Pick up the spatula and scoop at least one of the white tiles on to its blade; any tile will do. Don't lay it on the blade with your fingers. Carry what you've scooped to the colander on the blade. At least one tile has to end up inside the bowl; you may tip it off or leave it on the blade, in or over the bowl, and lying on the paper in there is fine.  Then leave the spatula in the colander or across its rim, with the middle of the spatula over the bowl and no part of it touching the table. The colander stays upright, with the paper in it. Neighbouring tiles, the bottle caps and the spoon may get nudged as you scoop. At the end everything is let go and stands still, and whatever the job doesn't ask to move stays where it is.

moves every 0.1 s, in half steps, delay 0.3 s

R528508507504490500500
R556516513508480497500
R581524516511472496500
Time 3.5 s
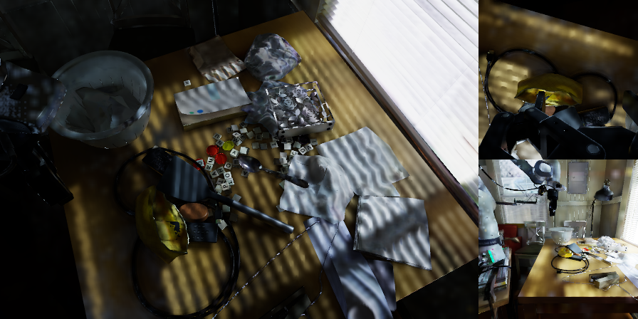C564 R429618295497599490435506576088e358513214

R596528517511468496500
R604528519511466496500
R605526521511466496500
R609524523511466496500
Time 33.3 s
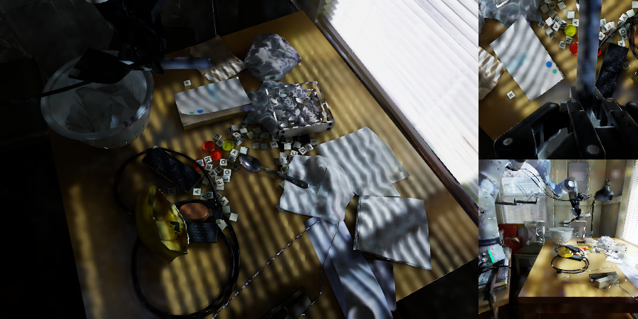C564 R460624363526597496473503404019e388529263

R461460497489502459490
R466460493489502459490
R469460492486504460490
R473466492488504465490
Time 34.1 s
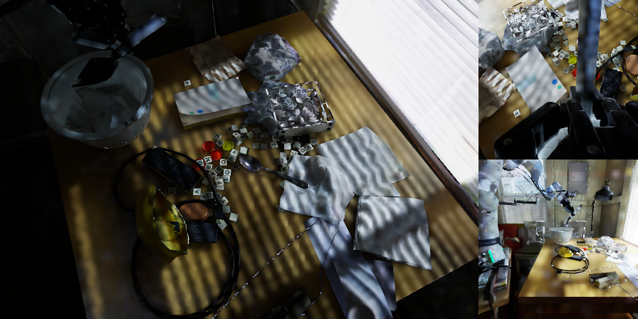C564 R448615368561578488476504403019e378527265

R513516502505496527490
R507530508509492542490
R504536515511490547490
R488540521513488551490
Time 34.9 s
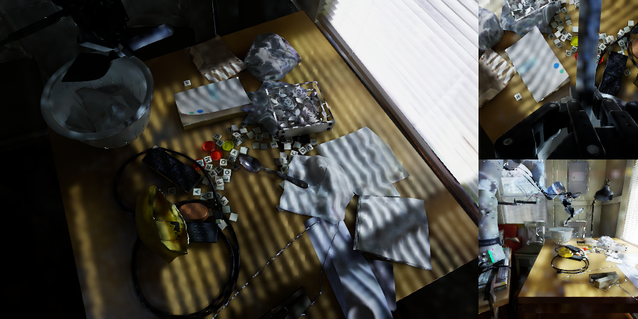C564 R446620370546589494477505403019e380527264

R457568521517488539490
R468570516513490533490
R478572514511492528490
R483570512510494525490
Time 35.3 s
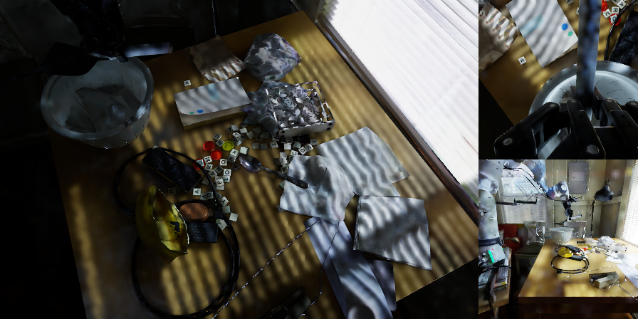C564 R439628374524597505482509402019e384528263

R486562511509496522490
R490552511508496520490
R492534512507496514490
R494528513506496512490
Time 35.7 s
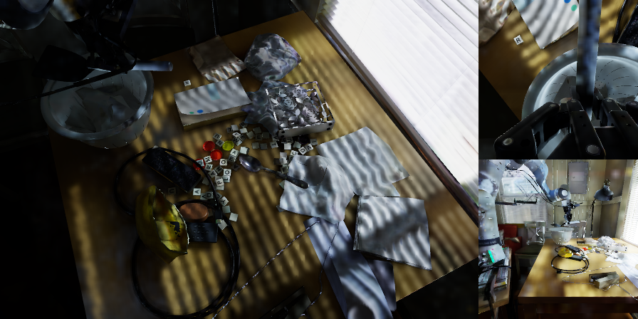C564 R435638374512599510482512402019e386529264

R492524512506498510490
R492524512506498510490
R493526510506498512490
R496526509506496512490
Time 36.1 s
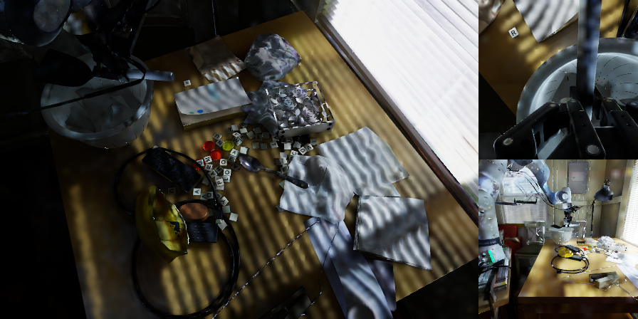C564 R434643374507599511482512402019e389531265

R497526510506496512490
R497522510506496510490
R497516510505498507490
R497510510504498506490
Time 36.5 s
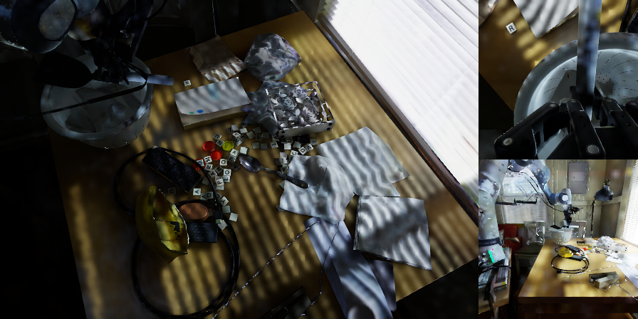C564 R433646375504599512481513403019e390532266

R497506510504498506490
R498504508504498506490
R498504508504498506490
R501504507505498504490
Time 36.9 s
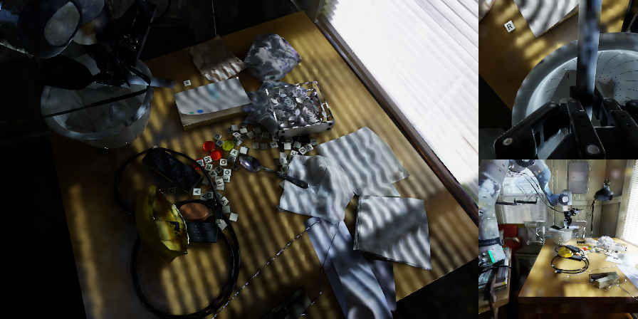C564 R433648375503599513481513403019e390532266

R503504508
R502504505
R500502504
hold
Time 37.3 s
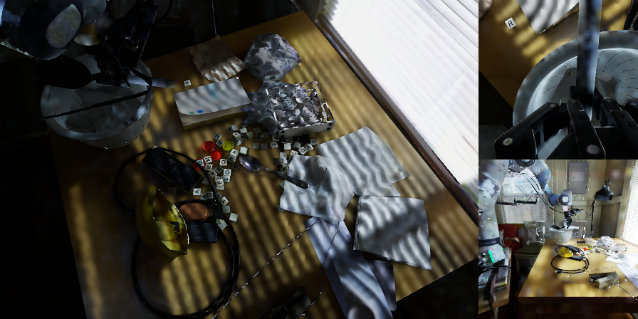C564 R433648375500599514482514403019e391532266

hold
hold
hold
hold
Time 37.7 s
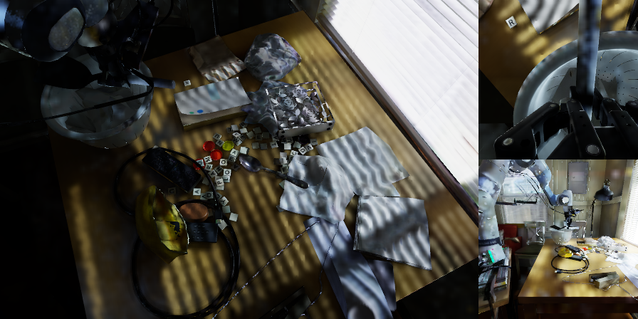C564 R433649376500599515482515403019e391533266

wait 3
R501502498498500499521
R501500498498500499521
R501500498498500499521
R501500498498500499513
hold
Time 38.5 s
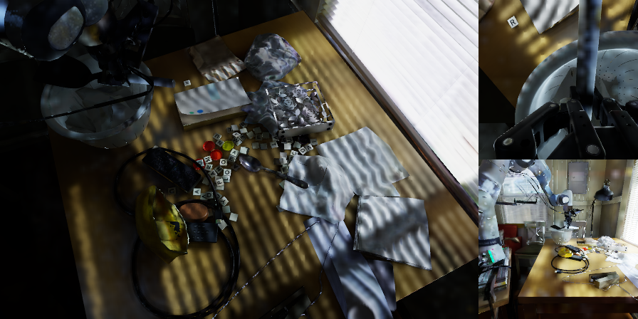C564 R433649376500599515482515403023e391533266

R500502496
R500502496
R499502497
hold
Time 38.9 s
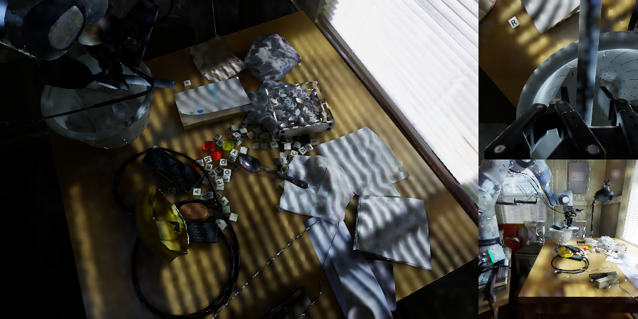C564 R433649376500599515482515403040e391533266

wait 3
R503474499
R504450497
R504408497500500500510
R501372494500500500510
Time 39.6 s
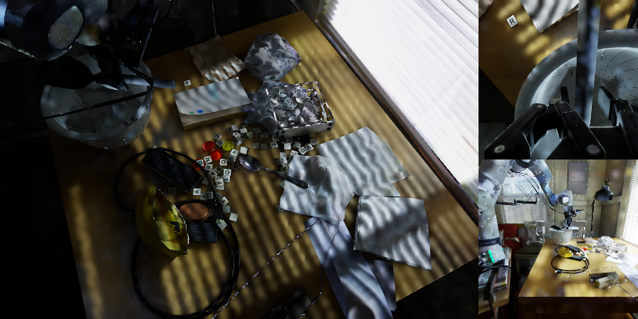C564 R432649376500599515482514403040e391533266

R497352492500500500528
R494346490502500501520
R491392491502500501517
R488440492501500503507
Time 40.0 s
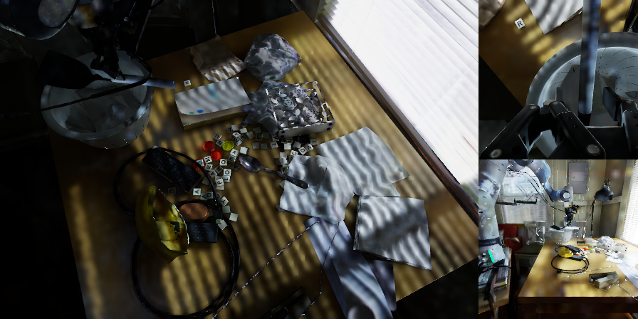C564 R434638377500599514483514402052e390531264

R487482494
R488504497
R489506499
R489506499
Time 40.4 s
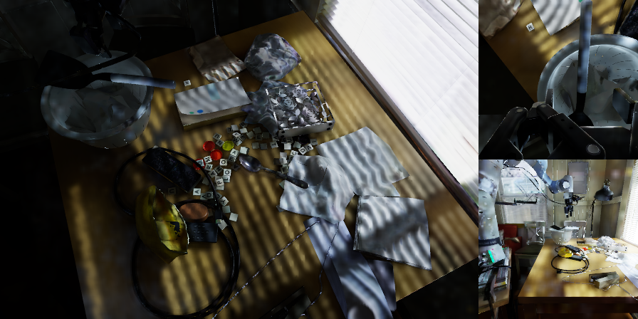C564 R434621376502599514483514402070e387527260

R489504499
R491502500
R496500498
hold
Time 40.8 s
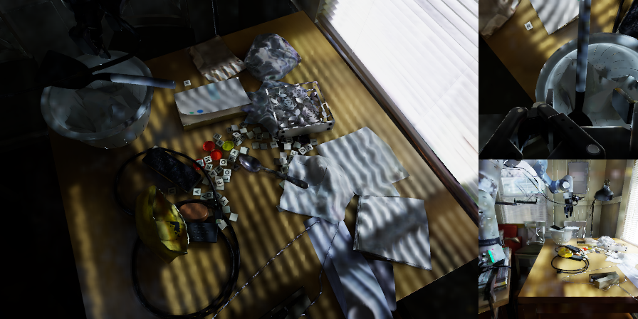C564 R434621376501599513483513402070e387527260

hold
hold
hold
hold
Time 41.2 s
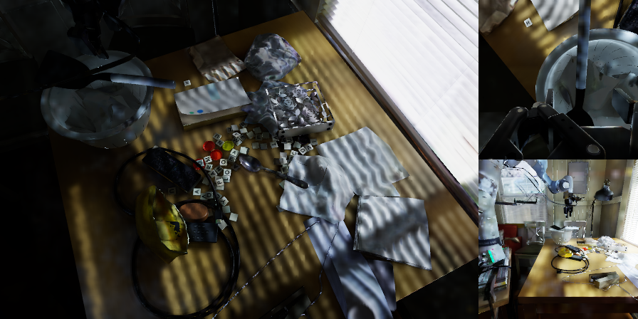C564 R433621376500599514482513403070e387527260

hold
hold
hold
hold
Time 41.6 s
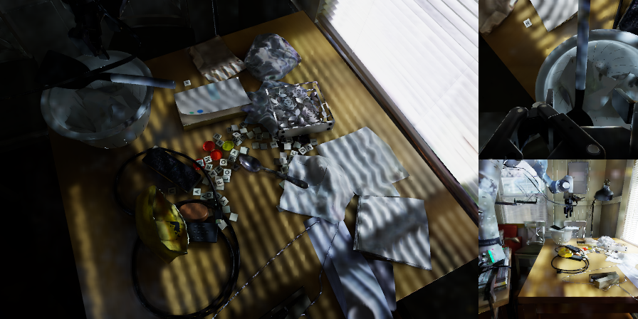C564 R433621376499599514482513403070e387527259

hold
hold
hold
hold
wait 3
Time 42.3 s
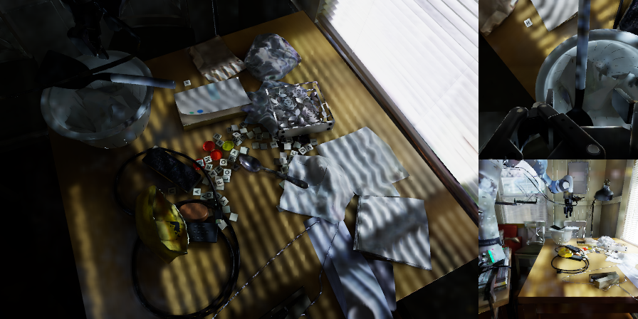C564 R433621376500599514483514402070e387526259

hold
hold
hold
hold
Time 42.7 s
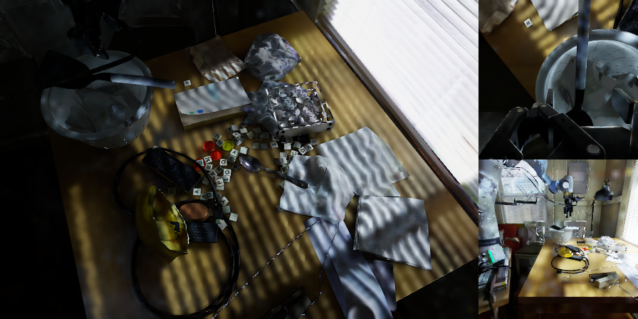C564 R433621376500599514483514403070e387526259

done
